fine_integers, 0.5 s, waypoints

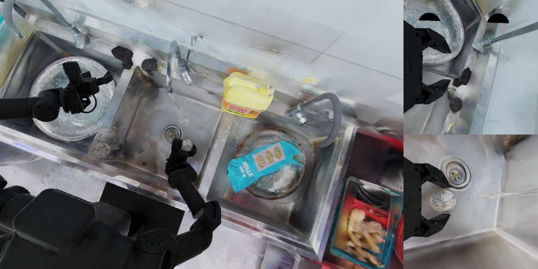R 392 -165 -236, 55 -2 -84, 8 -99 8, 86. L 545 291 113, 63 24 -74, 36 -93 0, 85. Camera 318 -288 1087, 12 4 -99, 34 -94 0
39189,-16464,-23600,29601,1593,8842,8634,54456,29063,11306,-27710,-5112,-10714,8461

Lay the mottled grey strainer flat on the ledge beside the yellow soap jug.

39086,-16521,-23038,29586,1602,8766,6299,54467,29086,11321,-27716,-5100,-10711,8494
